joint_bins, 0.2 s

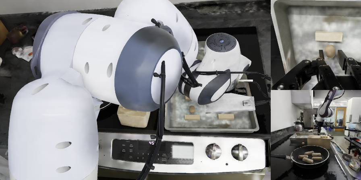R joints -16 35 -11 -121 15 164 -42, 524 -299 36, 10 -10 -99, -4 99 -11, 32. Camera -4 -208 872, 56 22 -80, 14 -98 -17

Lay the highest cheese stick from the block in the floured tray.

149 111 119 114 125 121 146 210
